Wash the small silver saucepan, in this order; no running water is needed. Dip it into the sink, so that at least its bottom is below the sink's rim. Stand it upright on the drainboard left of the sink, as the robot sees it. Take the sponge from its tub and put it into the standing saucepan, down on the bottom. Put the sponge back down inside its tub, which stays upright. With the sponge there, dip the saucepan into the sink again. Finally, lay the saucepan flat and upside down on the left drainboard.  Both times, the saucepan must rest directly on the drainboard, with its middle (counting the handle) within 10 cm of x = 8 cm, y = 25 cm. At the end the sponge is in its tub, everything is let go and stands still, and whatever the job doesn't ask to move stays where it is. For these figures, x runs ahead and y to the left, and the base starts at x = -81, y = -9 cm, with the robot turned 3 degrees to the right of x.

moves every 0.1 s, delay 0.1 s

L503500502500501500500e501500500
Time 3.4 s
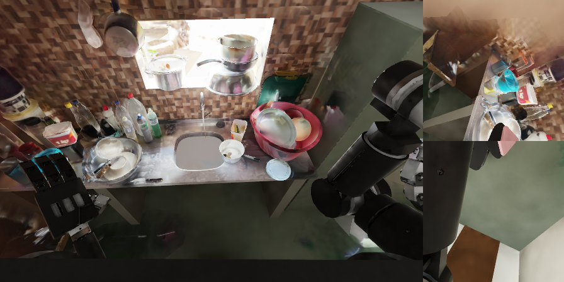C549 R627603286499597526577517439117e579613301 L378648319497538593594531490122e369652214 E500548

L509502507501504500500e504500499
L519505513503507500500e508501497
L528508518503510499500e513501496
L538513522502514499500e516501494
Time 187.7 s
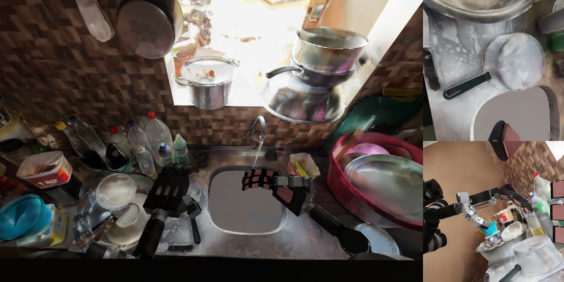C549 R549657332450440562432572516085e632654213 L483669320587539531548453426115e410654208 E500548

done
